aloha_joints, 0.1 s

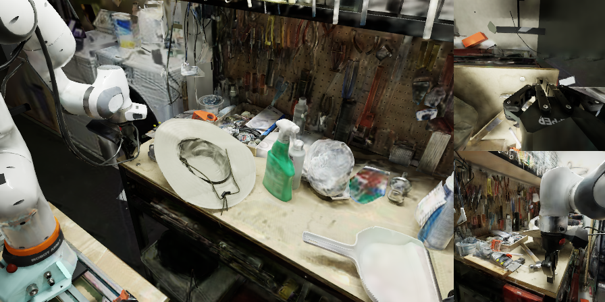R joints -20 -1 40 -152 -1 153 19, 399 150 13, 1 0 -100, -3 100 0, 14. Camera -127 -695 693, 65 49 -58, 60 -80 0
[-0.344, -0.025, 0.699, -2.655, -0.014, 2.671, 0.327, 0.16]

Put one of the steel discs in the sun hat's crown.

[-0.330, -0.123, 0.704, -2.646, 0.104, 2.585, 0.243, 0.00]
